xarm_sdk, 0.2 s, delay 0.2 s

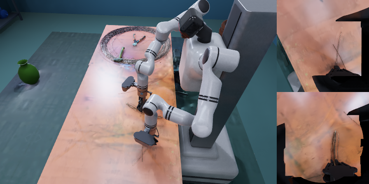R 280 93 37, 1 0 -100, -41 -91 0, 11. L 225 315 15, 0 0 -100, 91 -42 0, 2. Camera 244 816 930, 6 -70 -71, -100 -8 0
right.set_servo_cartesian([279.9, 92.8, 37.1, -179.8, -0.3, -24.4])
right.set_gripper_position(155)
left.set_servo_cartesian([224.8, 314.6, 15.2, -179.8, 0.2, 64.9])
left.set_gripper_position(21)

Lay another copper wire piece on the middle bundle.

right.set_servo_cartesian([283.3, 79.3, 39.2, -180.0, 0.0, -19.9])
right.set_gripper_position(158)
left.set_servo_cartesian([226.9, 299.4, 38.9, -179.6, 0.0, 50.2])
left.set_gripper_position(0)
